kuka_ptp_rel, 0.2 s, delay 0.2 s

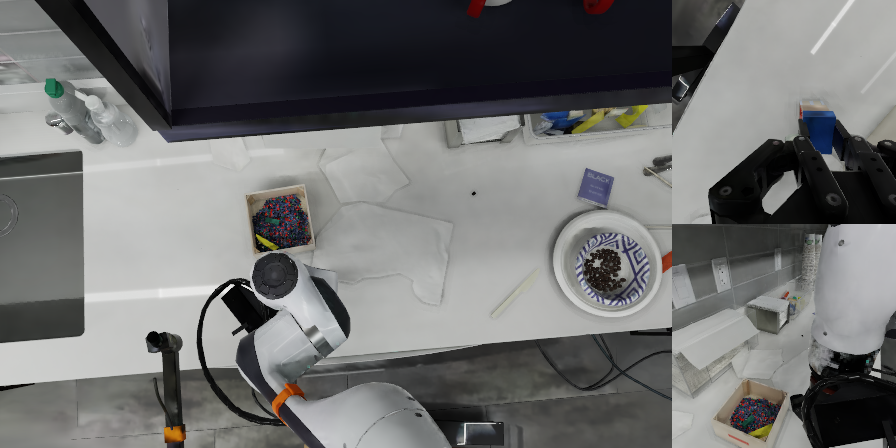R joints 19 6 18 -131 -4 136 87, 418 306 75, -2 -3 -100, 75 66 -3, 28. Camera 346 223 1296, 18 1 -98, 4 -100 0

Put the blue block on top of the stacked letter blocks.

PTP_REL {A1 0.08, A2 0.10, A3 -0.03, A4 0.12, A5 -0.36, A6 -0.24, A7 0.40}
GRIP(0.2)
